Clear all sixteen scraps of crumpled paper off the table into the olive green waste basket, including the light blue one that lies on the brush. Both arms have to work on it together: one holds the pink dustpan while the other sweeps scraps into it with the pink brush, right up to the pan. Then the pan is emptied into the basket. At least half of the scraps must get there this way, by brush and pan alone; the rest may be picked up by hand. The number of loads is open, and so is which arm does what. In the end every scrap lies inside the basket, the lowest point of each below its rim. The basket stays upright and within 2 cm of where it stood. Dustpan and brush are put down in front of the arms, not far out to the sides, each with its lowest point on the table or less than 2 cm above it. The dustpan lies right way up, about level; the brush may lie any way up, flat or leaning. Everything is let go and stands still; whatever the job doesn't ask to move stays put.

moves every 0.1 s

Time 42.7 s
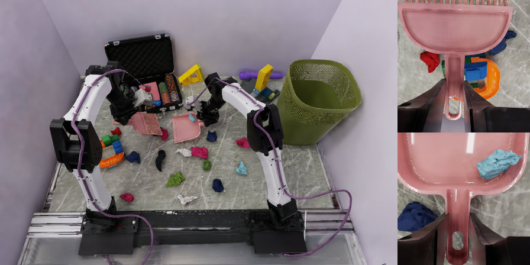C558 R512731402451587494486499599026 L433704385523597506536497407021

L494488491501502503490
L495488492501502502490
L495488492501502502490
L495488492501502502490
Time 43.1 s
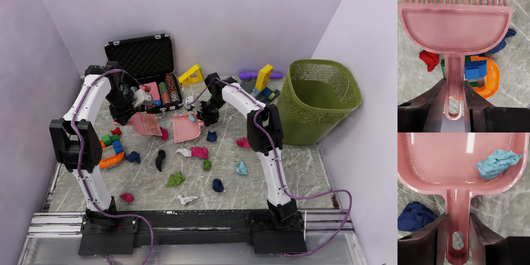C558 R512731402451587494486499599026 L432704384523597505535497406021

L496488493502501502490
L497491495
L498496498
L499502499
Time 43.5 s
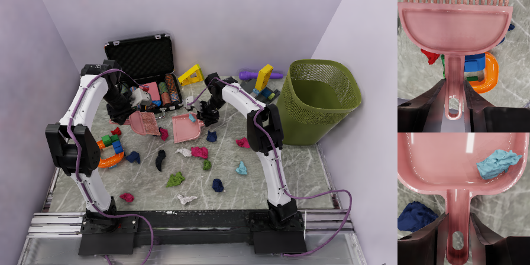C558 R512731402451587493486500599026 L431700382522597508534500406021

L499505500
L500505501
L500505501
L500505501
L500505501
L500505500
L500505500
L500505499
L500504500
L501504500
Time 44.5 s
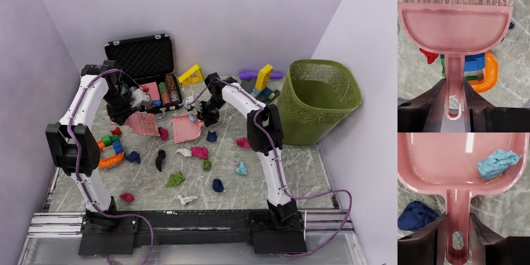C558 R512731402452587493486500599026 L431700382521597507534499406021

L501502500
hold
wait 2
L487502498500501502490
L473504495499501504490
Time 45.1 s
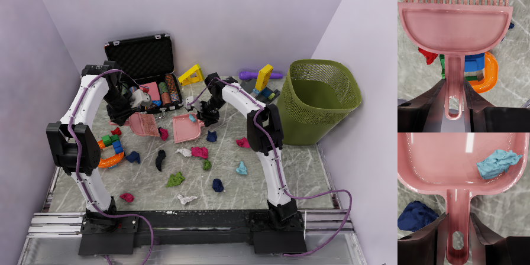C558 R512731402452587493486500599026 L430701382521598506534498406021

L476517498500501505490
L485527503501502506490
L500534507502503507490
L507533513504503506490
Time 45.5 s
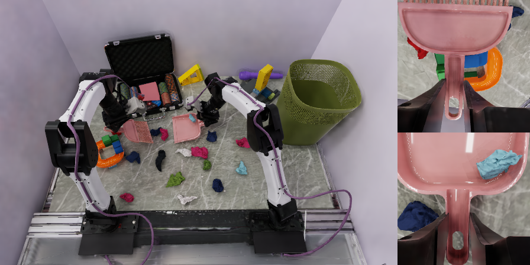C558 R512731402452587493486500599026 L424710380516599502535496407021

L518522516504503505490
L527513515502502504490
L537505519501502502490
L543500521502503500490
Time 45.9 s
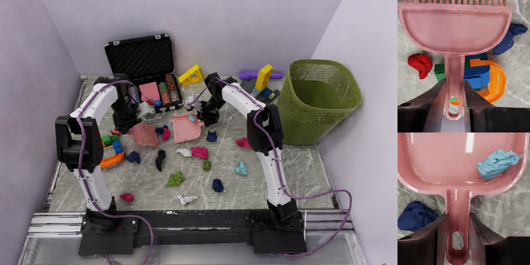C558 R512731402452587493486500599026 L432717382513599500531496405021

L541495525503503499490
L537493526505504495490
L534493525506506492490
L531494521506508487490
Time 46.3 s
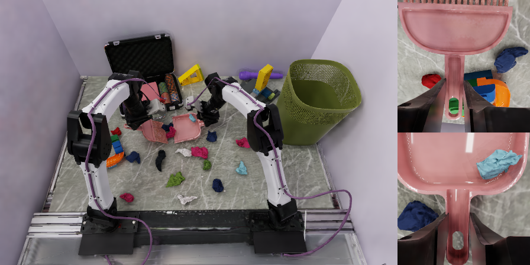C558 R512731402452587493486500599026 L440718388514599501526497404021

L531494521506509484490
L538493521506511482490
R498500499 L545493523506511482490
R497500498 L552493521505509483490
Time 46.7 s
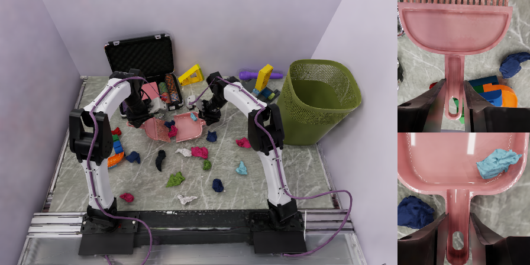C558 R514731403452588495486498599026 L443718391520598501521497402021

R495500496 L559493519505508485490
R495500495 L553484515505507486490
R497500497 L536475511505504489490
L508463504504500491490
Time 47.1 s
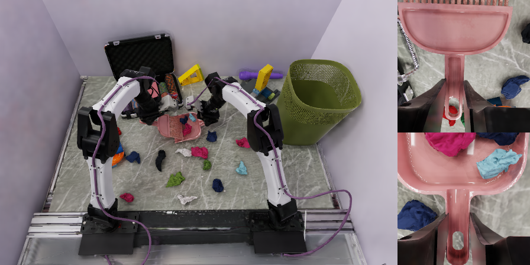C558 R512731402452587494486499599026 L456717394529596502513498401021

L489457495503499493490
L475458485501500496490
L468457481502500499490
L471456481504502500490
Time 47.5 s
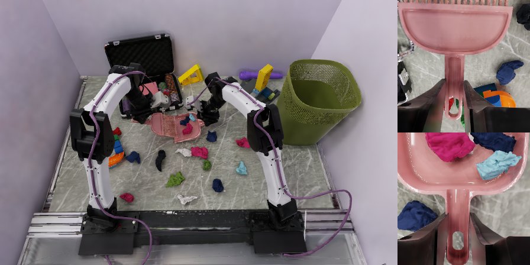C558 R512731402451587494486499599026 L447711392530595501516495401021

L477461482504503501490
L486472486503503501490
L486479487502503501490
L486482489502502502490
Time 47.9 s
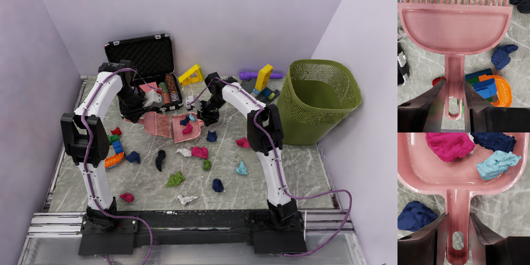C558 R512731402451587494486499599026 L443706389530595501515496401021

L485481489503502502490
L486480489503502502490
L488480489503502502490
L490482490503502502490
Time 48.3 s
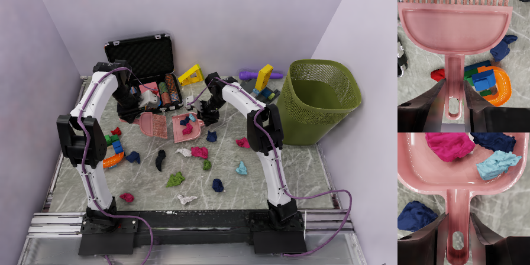C558 R512731402451587494486499599026 L439704387528596500514496401021

L490483490503501502490
L490483490503501502490
L491483491503501501490
L494484493503501501490
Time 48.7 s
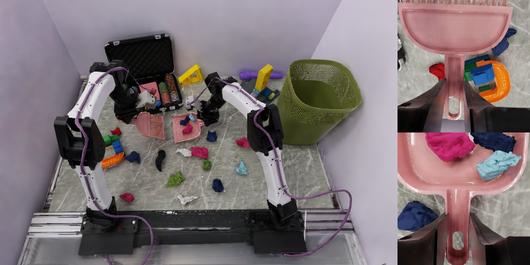C558 R512731402451587494486499599026 L436703386527596501514497401021

L496486494
L498487494
L499487495
L499487495
L499487495
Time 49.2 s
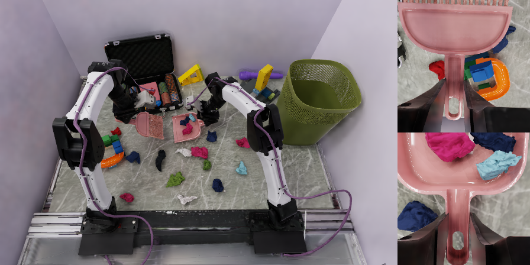C558 R512731402451587494486499599026 L436701385527596502514498401021

L499491497
L500496498
L500501500
L500503502
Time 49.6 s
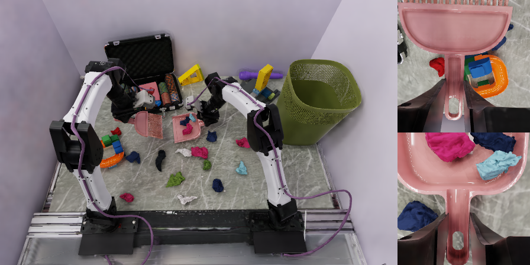C558 R512731402451587494486499599026 L436699384527596503513499401021

L500503502
L500503502
L500503502
L500503502
L500503502
L500502502
L500502502
L500502502
L500502502
L500502502
L500502501
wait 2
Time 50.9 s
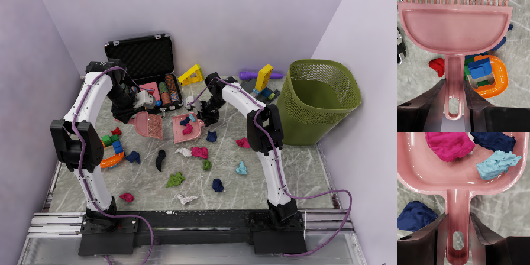C558 R512731402451587494486500599026 L436700384527596502513499401021

hold
R501499500499499505490
R501497500498499510490
R504492501497500517490
R507485503498501522490
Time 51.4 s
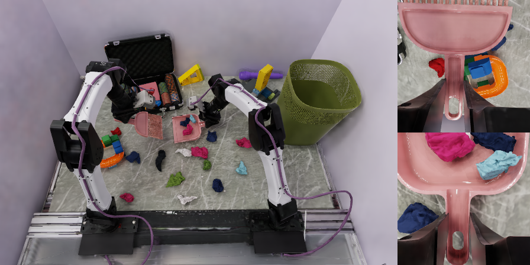C558 R513733401444582490486503599026 L436700384527596502513499401021

R515472503500506519490 L505501503501498498490
R523460503502511515490 L509503507501496497490
R520454504504511511490 L511504508502495496490
R519445506506513510490 L521507513502492493490
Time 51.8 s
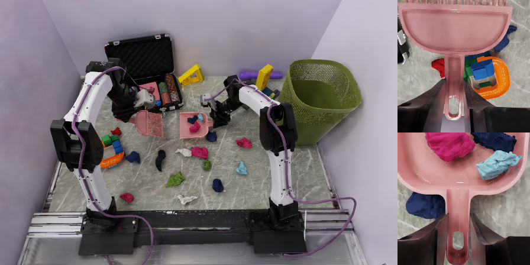C558 R521731400435576492495506600026 L436700385527596504515500401021

R519444507506515509490 L529511517503489491490
R524447504504517507490 L537513521503487488490
R518458504503514505490 L534511516503490489490
R519459504503514505490 L540511519503490487490
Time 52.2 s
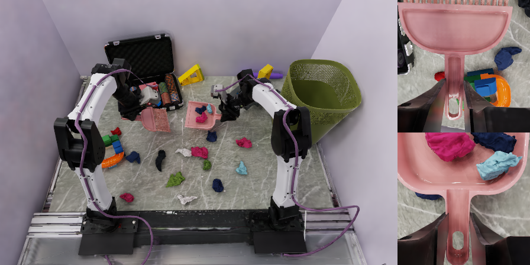C558 R529717401431572506511502599026 L441703390531594511525503403021

R520460503503514505490 L543512521504488486490
R526458501502516504490 L550514526505487485490
R521461503504514504490 L544512521504490486490
R523457504504515504490 L545512522504490486490
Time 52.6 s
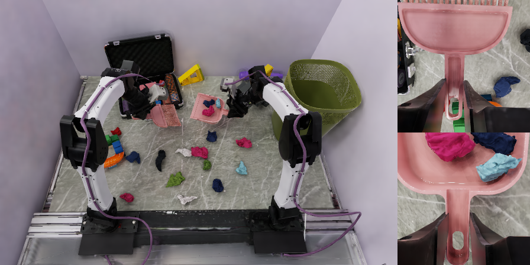C558 R536709401431571515524503597026 L451707395538591517535503406021

R524457501504516503490 L545512523505489486490
R528455501503518503490 L550514525506488485490
R523463501503514502490 L543511519505492487490
R524460501503515501490 L544510520505492487490
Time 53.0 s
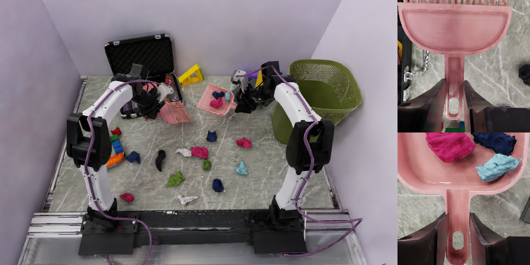C558 R543700402431568526537502593026 L460712399543587524544503410021

R525461499502516501490 L543508522506491487490
R529457498502518500490 L548510524507489486490
R525460499503515500490 L542509519505492488490
R526455500504516499490 L543508520506492487490
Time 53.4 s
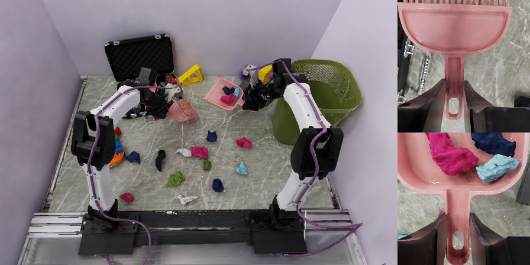C558 R549693400434567533548504588026 L468716403546583530550503414021

R526453501504517499490 L543507522507491487490
R530448501504520499490 L546509524508489487490
R526455501505517499490 L540507519507492489490
R527452500505517499490 L537508518507493491490
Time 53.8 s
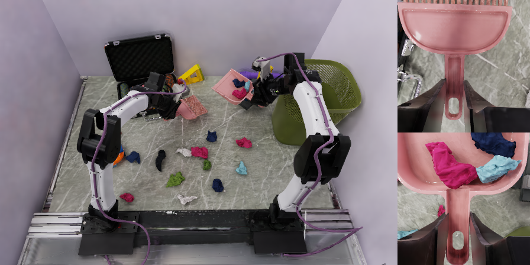C558 R556684400439567542560505580026 L478720406551578536557501418021

R528452499505517499490 L531509517508494492490
R532449499504520499490 L531512517508494492490
R528456500505517498490 L527510513507496493490
R527455497505517498490 L522511509506499495490
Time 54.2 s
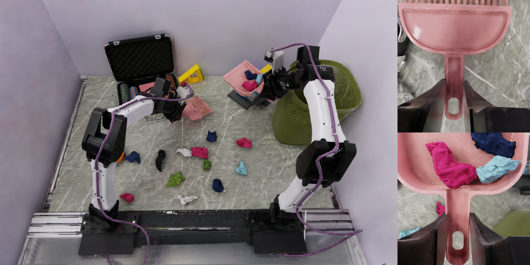C558 R564674400445566552571504570026 L484726408553575540560500420021

R527454496505518498490 L517511506506501496490
R532449496504520499490 L515514503506503497490
R528456498505517498490 L514512502505503497490
R532459496505519498490 L513513500503504498490
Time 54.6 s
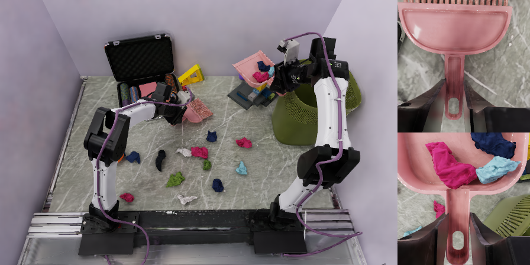C558 R570663400453564560580503559026 L484732408553575541560500420021

R536468495503520499490 L512512498502504499490
R539470495503521499490 L511511498502504499490
R547469496505523498490 L510512495501504499490
R549473496506524498490 L509511495501504499490
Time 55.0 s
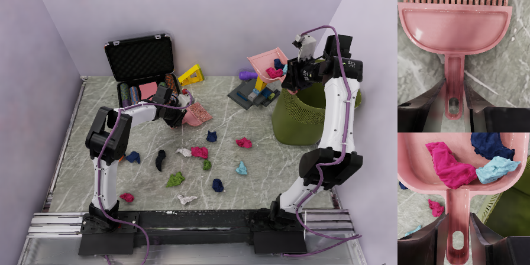C558 R579659399461565566588505547026 L484735406552576539560500420021

R544478495506522497490 L510508496501503499490
R547478495506523497490 L511504498502503499523
R548479496507523497490 L511502498501503498523
R546481498507522497490 L510502498501503499522
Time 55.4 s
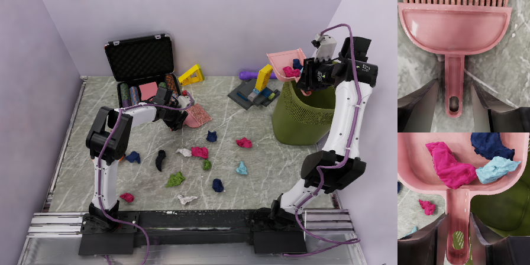C558 R593657396476565572596506527026 L483737405552577538559499420042

R547482500507522496490 L512500499503503497500
R546481500508521496490 L513497501504503495500
R534481502505528511490 L515490504508504491500
R524481503503536526490 L518482507511504487500
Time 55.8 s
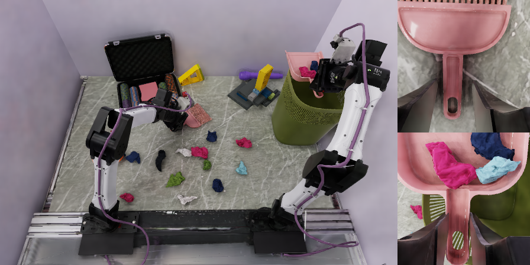C558 R603657395486565575599508511026 L484738405552576538559499419043

R514482504501542539490 L519475511517504482500
R508482506501545546490 L519468514521504478500
R507483507501546550490 L517465512522504476500
R505484508501546553490 L514462513522503475500
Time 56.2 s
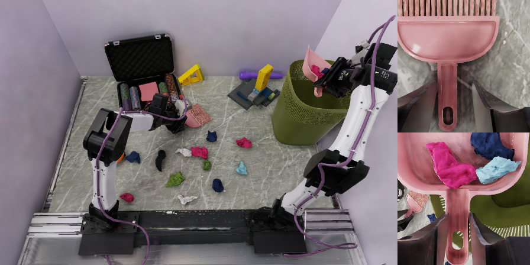C558 R606656394491565576580550467026 L486738405564562544556501417043

R503485508501546554490 L512461511522503475500
R502482507502546554490 L510461509522503475500
R501477506503547554490 L509462507521502477500
R501474506504547553490 L508464506520502479500
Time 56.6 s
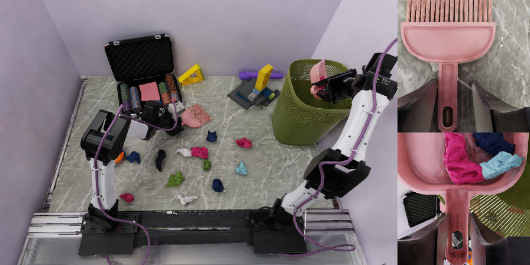C558 R606659395491566575523574437026 L486737405573545551557501418043

R503473506504547553490 L507470505517502482500
R504474507503547553490 L505479502513502485500
R506476507503547553490 L503491499507501490500
R507477507502545550490 L501500496502501493500
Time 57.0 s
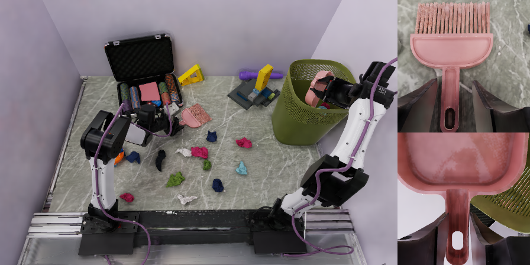C558 R605658395491565576458566438026 L485734405577533555557502418043

R507478506503535538490 L502501497501501495500
R507478506505524523490 L502501499501501497500
R507480506506514511490 L503502499501501497500
R506483505506508503490 L503503499
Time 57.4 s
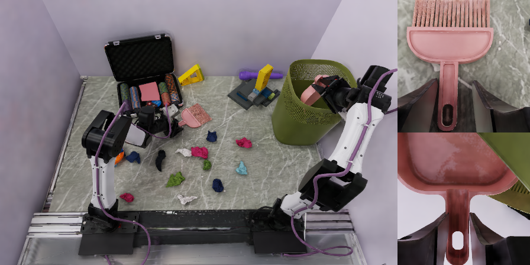C558 R606656395492564577429550451026 L485736404577533554558500418043

R505484504506505500490 L503504499
R504485503505504498490 L503505499502501498500
R503486503505503497490 L503503499502501498500
R503487502505502496490 L502504498500501498500
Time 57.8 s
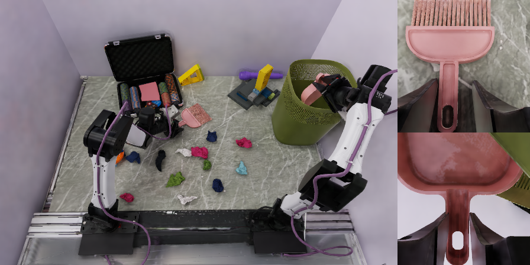C558 R607654396493562578426550454026 L485737405577532555557501418043

R502489501504502496490 L502506496498501499500
R502494501502501497490 L501506496498501499460
R502499501 L501506496498500499460
R502502501 L501506496498500499468
